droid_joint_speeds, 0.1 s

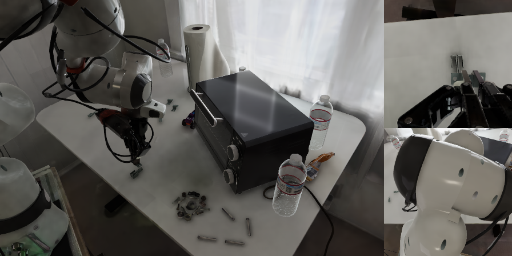R joints -60 29 69 -153 -45 137 39, 297 102 48, -28 -8 -96, -22 98 -2, 11. Camera 190 -541 647, 35 70 -62, 86 -51 -9

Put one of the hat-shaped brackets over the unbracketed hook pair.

[-0.02, -0.02, -0.06, -0.05, -0.07, 0.06, -0.01, 1.00]
